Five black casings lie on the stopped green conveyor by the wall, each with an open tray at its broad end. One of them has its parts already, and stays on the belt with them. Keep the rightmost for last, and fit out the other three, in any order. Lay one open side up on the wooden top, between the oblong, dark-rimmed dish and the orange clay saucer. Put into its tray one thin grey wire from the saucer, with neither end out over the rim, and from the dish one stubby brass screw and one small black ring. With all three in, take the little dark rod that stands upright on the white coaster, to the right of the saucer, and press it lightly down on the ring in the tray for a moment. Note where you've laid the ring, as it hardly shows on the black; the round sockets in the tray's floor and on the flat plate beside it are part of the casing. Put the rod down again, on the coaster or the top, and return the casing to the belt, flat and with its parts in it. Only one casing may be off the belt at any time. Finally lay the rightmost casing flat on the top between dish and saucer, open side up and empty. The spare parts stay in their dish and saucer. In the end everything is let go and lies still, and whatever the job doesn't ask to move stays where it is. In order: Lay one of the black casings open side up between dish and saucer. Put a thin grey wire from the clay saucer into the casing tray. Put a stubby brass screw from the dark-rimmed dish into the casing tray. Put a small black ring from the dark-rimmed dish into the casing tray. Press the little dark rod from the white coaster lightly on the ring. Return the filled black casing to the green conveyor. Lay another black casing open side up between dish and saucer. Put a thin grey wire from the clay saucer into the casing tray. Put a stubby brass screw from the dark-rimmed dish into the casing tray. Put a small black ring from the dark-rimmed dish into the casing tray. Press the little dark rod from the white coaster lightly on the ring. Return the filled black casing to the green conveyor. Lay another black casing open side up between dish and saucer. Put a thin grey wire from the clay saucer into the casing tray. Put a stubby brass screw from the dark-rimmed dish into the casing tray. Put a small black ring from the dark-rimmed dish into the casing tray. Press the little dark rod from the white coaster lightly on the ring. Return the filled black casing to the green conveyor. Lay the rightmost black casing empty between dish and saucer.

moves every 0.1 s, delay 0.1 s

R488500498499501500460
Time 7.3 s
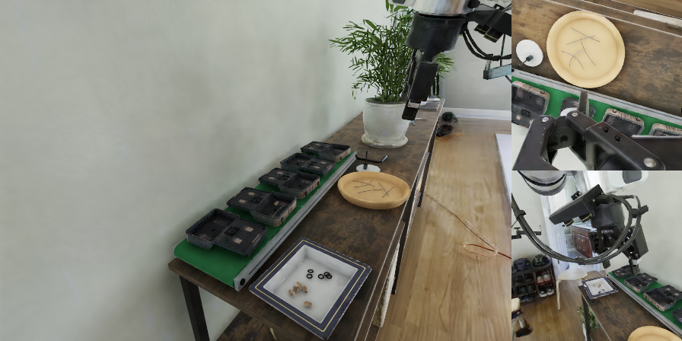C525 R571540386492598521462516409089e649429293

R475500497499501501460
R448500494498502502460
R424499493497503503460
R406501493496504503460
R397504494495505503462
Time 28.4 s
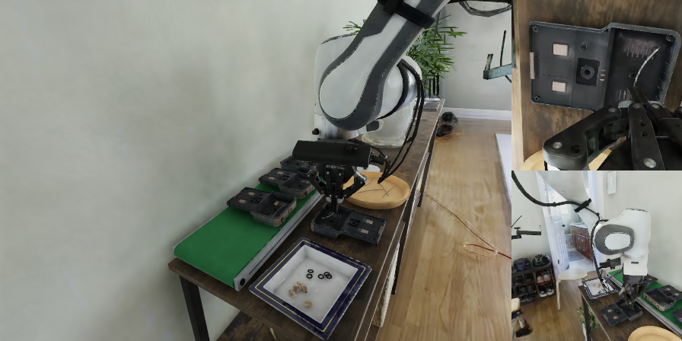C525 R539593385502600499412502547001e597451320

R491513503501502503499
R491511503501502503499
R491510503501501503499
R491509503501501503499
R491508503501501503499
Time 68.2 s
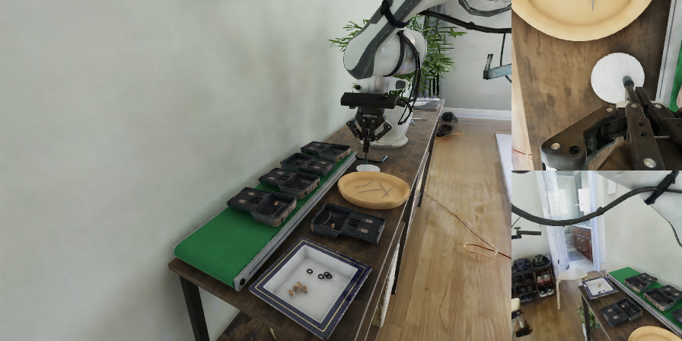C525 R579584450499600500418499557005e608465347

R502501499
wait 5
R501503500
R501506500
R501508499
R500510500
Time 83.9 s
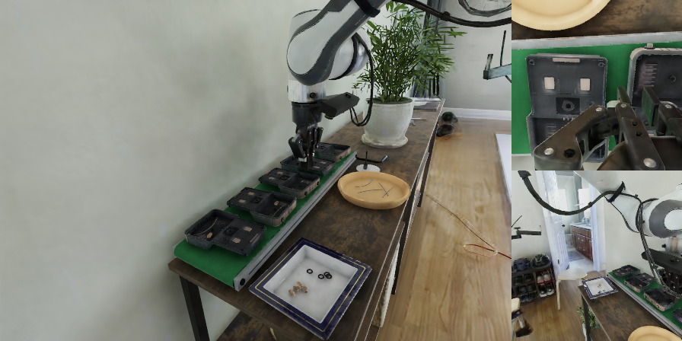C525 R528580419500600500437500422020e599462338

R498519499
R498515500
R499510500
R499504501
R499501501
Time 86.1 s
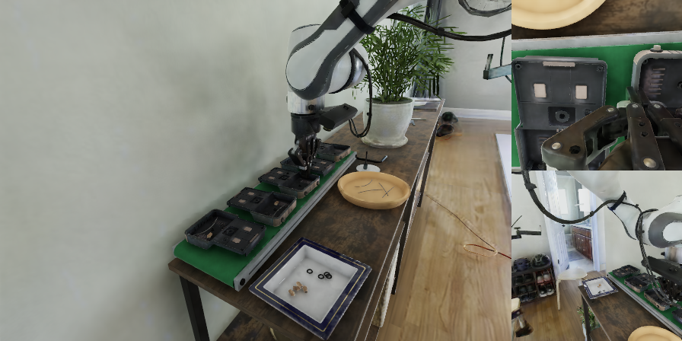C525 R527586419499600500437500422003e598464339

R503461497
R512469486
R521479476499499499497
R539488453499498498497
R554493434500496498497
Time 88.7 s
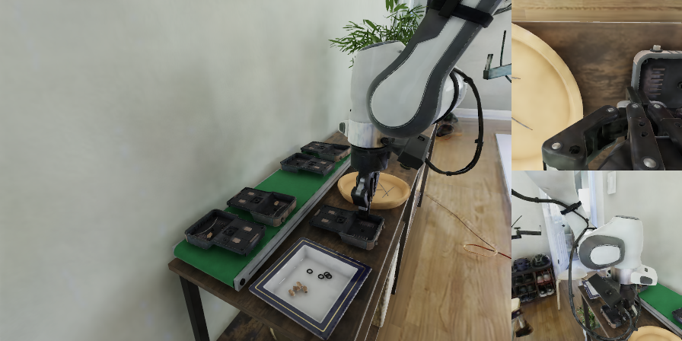C525 R555596383501600499443500418003e609446326

R502499499
R502499499
R503499498
R503500498
R503499498500500500517
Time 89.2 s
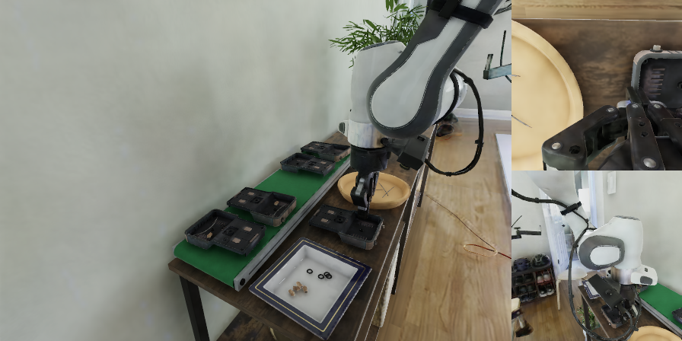C525 R555596384500600500443500418003e608446326

R502499498500500500517
R502499498500500500516
R502498499500500500506
R501485499
R500472500
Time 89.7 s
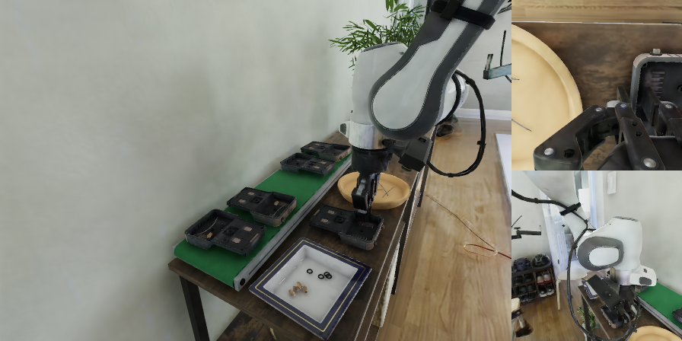C525 R555597383500600500443500418021e608446326

R502467503500498500500
R505467504499496499500
R513476523499483499500
R520486543499471498500
R527494568498457498500
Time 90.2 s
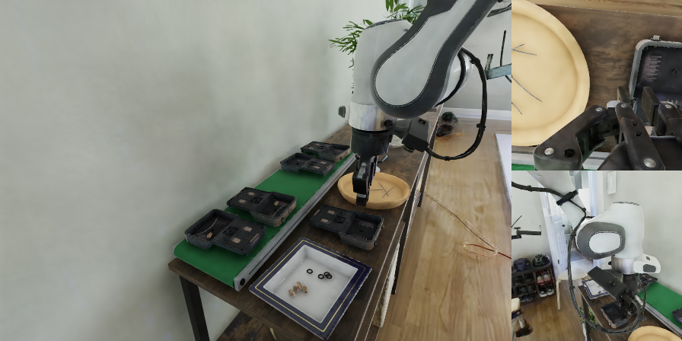C525 R555588387498600502452501412020e613443324

R528499584498449497500
R517503567498461498500
R511507561497465498500
R505509554497466498500
R500515541497473498500
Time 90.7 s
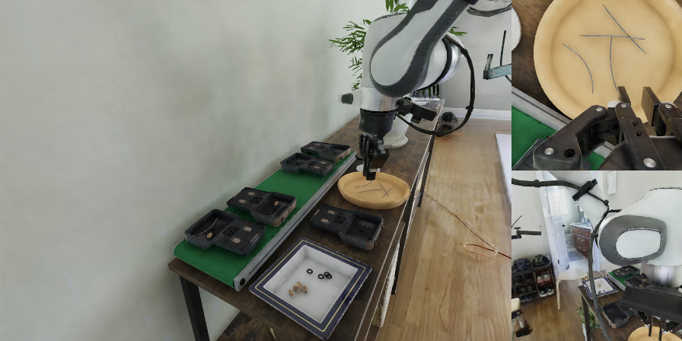C525 R566585411499600503503503400020e617446332

R498521530497482499500
R496519517497490499500
R494515509497495499500
R494508506497498499500
R494504506
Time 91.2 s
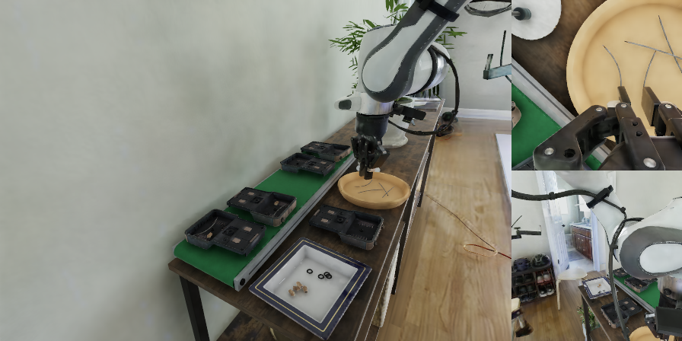C525 R567589419500600502523502403020e616451339

R496503505
R497503505
R498504504
R499504503
R499503502
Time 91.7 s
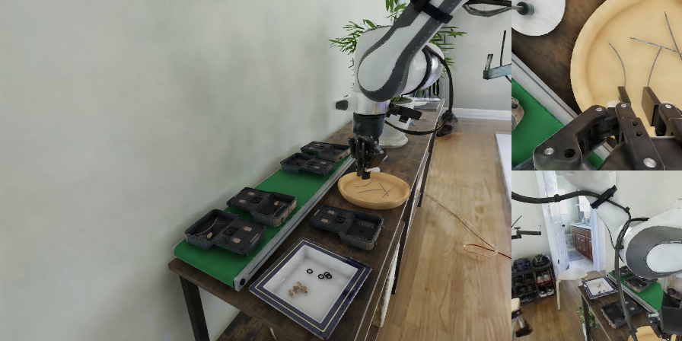C525 R566590420500600500523500403020e616452340

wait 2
R500498498
R501498498
R501498498
R501498499
R501498499
R501498499
R501498499
R501504499
R500510500500502500500
R500514500
R500517501
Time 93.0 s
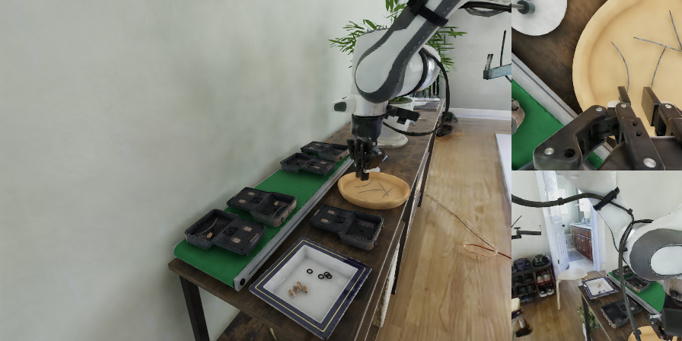C525 R566591420500600499523499403020e616453342

R499518502
R498516504502503501500
R497514505502503501500
R497512506502503501500
R497511506502502501500
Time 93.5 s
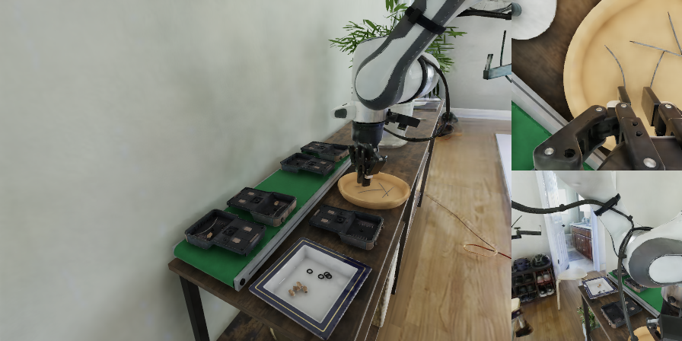C525 R567595419501600498523497403020e615455343

R496509507503502501500
R496508508503502501500
R496507508503502501500
R496507508503502501500
R496507508503502501500
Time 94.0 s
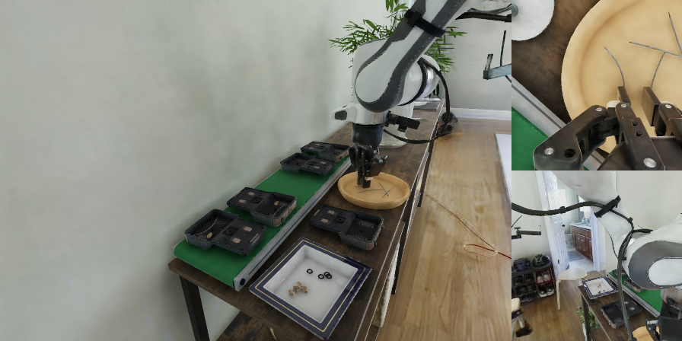C525 R567596419501600498522498403020e615455343

R497506506
R499505504
R500502503
hold
hold
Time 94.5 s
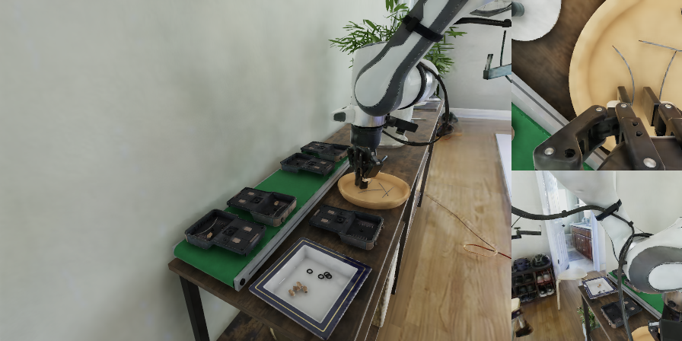C525 R566597421500600500521500402020e614457344

hold
hold
hold
hold
R500501499499500500480
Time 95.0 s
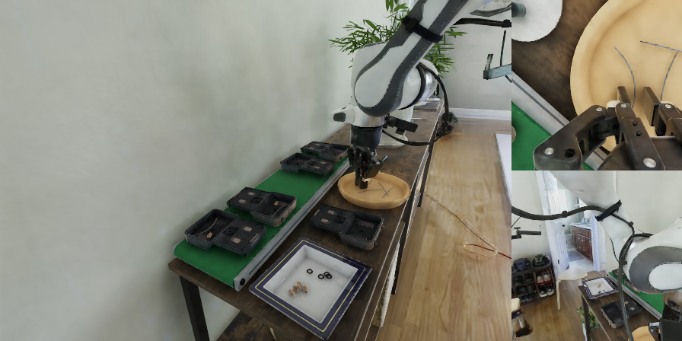C525 R566597421500600500521500402020e614457344

R500500499499500500480
R500500498499500500482
R500500498499500500493
R500489498
R500478498
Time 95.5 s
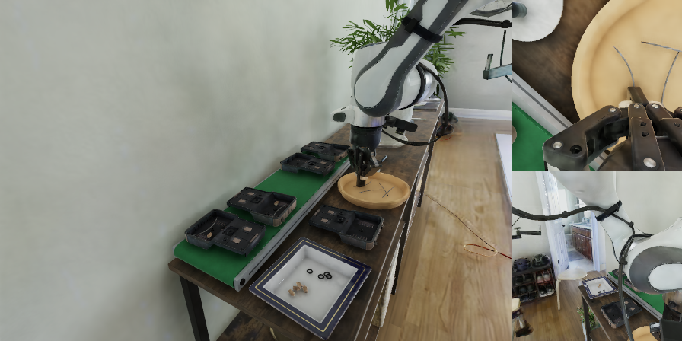C525 R566597421500600500521500402001e614456344

R500467497
R500458494
R497463479499496500499
R493472465499493500499
R488482439499487500499
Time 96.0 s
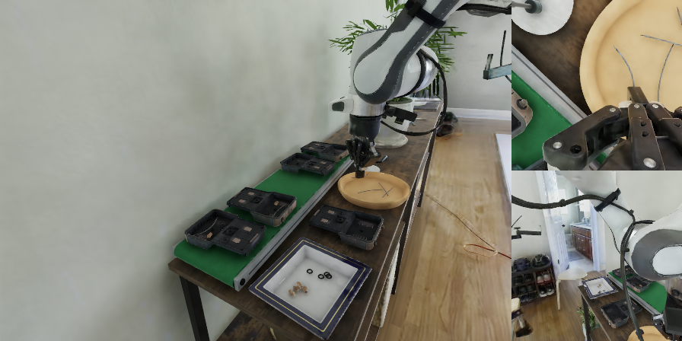C525 R564590421500600501522501402001e615453341

R485488420498482500499
R483489409499478500499
R483488406500477501499
R485487407501476501499
R487487410502477501499
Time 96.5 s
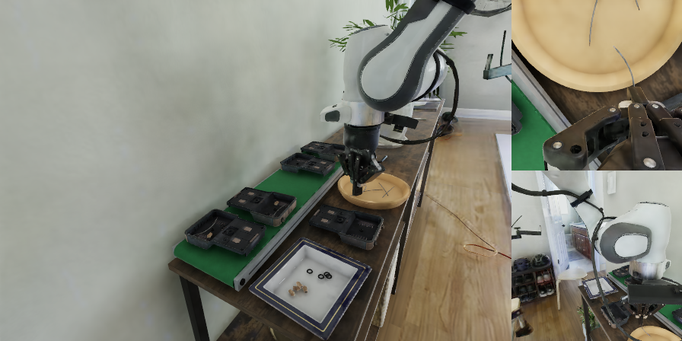C525 R554590394501600498542498409001e614447331

R492488424502480501499
R496489437502483501499
R502495461502489501499
R505502478502493502499
R507501491501496502499
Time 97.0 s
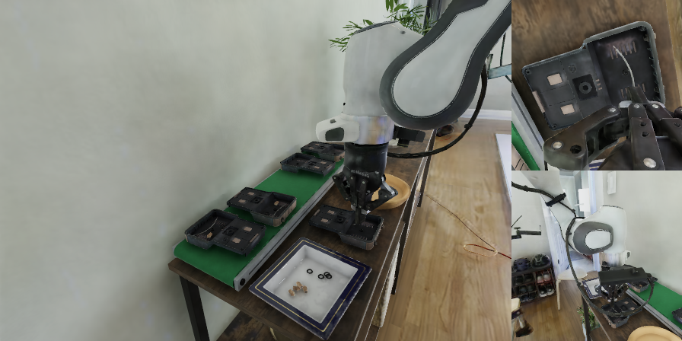C525 R548590369501600499561498420001e614442322

R507499496
R505497499
R504496500
R504496500
R505496499
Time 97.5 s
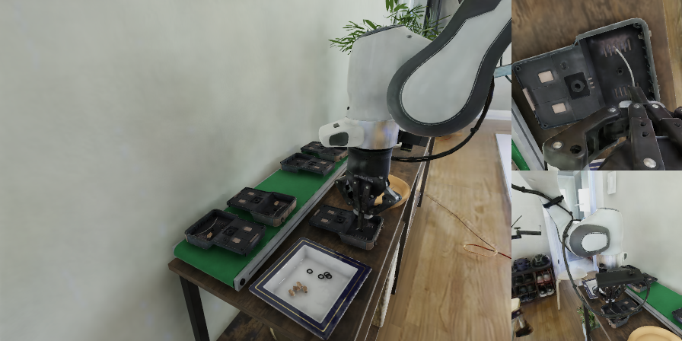C525 R548591368501600499562499421001e614441322

R504495499
R503495498
R501495498
R500497498
hold
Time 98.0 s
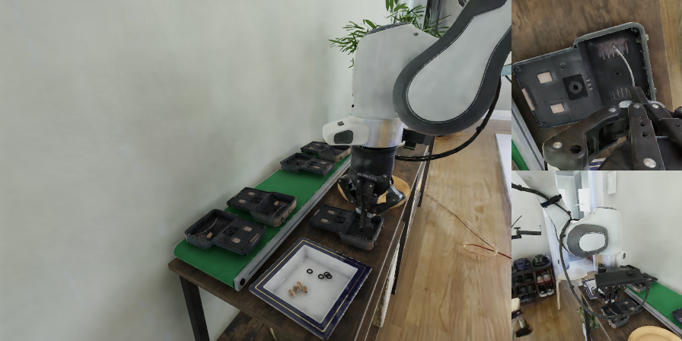C525 R549590367500600500563500422001e615441322

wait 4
R499507502
R498513503
R498517503
R497520504
R497519504
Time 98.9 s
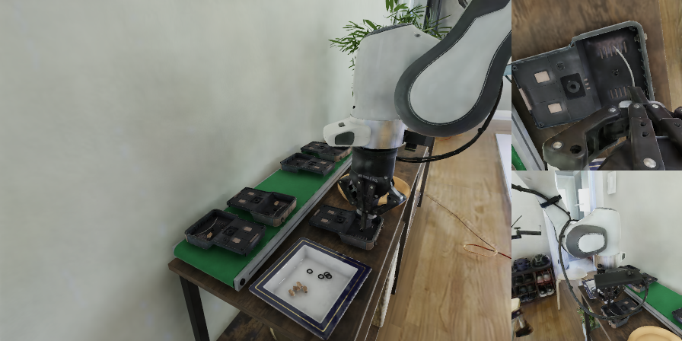C525 R550591367500600499563500422001e615441322

R497517505
R497513506
R497511507
R497509507
R496507507
